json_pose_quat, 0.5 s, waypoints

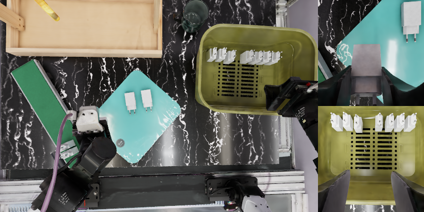R 360 -334 274, 77 -4 -63, -6 -100 0, 56. L 255 168 141, 64 7 -76, 7 -100 -3, 36. Camera 313 0 741, 1 -4 -100, -2 -100 4
{"right": {"position": [0.360, -0.334, 0.274], "rotation": [0.011, 0.903, -0.026, 0.429], "gripper": 0.056}, "left": {"position": [0.255, 0.168, 0.141], "rotation": [0.027, -0.939, -0.027, -0.342], "gripper": 0.036}}

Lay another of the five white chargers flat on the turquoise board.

{"left": {"position": [0.251, 0.019, 0.075], "rotation": [0.043, -0.761, -0.033, -0.646], "gripper": 0.025}}
